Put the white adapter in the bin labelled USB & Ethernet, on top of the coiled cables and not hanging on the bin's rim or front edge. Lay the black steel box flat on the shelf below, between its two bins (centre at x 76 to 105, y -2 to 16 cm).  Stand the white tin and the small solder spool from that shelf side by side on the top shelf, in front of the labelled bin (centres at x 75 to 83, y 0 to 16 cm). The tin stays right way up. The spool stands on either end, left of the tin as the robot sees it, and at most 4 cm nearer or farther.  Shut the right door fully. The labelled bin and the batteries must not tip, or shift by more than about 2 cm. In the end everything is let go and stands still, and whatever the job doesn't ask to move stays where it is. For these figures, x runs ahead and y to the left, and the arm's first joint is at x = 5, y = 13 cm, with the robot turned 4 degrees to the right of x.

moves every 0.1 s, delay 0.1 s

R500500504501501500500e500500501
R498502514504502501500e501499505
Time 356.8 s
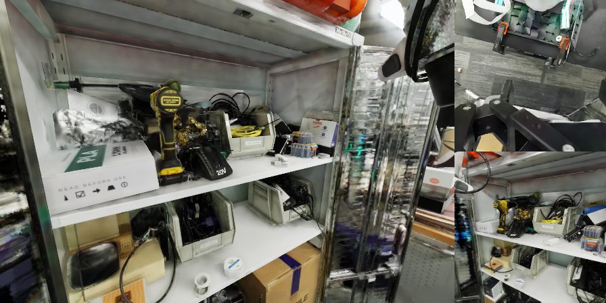C512 R578524289525594475428501431088e635455214

R496504530508505502500e501497511
R494506549513509502500e502496519
R492508566517513503500e502494527
R489510580520515504500e500493535
R486510592523517505500e498492540
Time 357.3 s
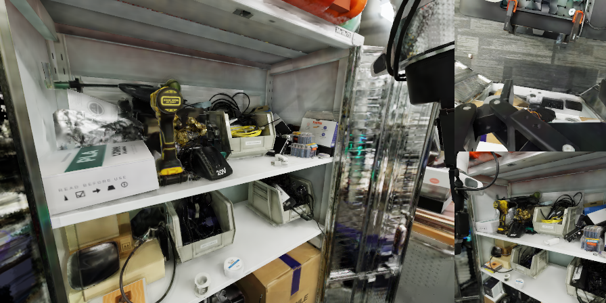C512 R577525303519597487422507438088e636454217

R484508601525519506500e494492544
R482506608527520507500e491493547
R480503611528520508500e487494548
R478500611529519509500e483495548
R476497607529517510500e480496546
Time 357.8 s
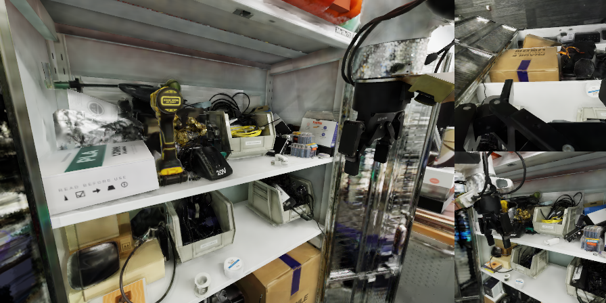C512 R572529340509598518409516462088e636452231

R475494601528514511500e477498543
R473491592527512512500e476499540
R473489582526509512500e474500536
R472487572524507512500e474501532
R472487560521505511500e474502527
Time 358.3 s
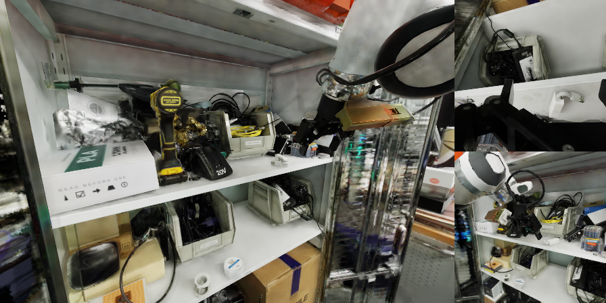C512 R565527374499586551402510482088e630451244

R473487550518503510500e475502523
R476487540515501508500e477502519
R480488531512500506500e480502515
R486490523509500504500e484502510
R491493516506501502500e488501507
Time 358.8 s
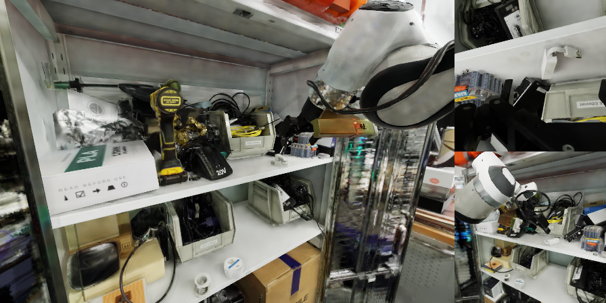C512 R557524388490574567401501484088e625452251

R494494512504501501500
R496495509503501500500
R497495509
R498496508
R498496508
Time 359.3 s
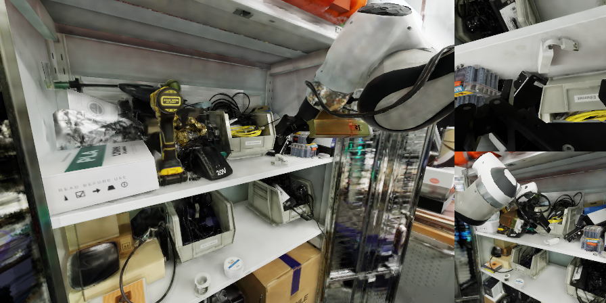C512 R555523390489572568401500484088e624452252

R498497507
R498499505
R499500503
hold
hold
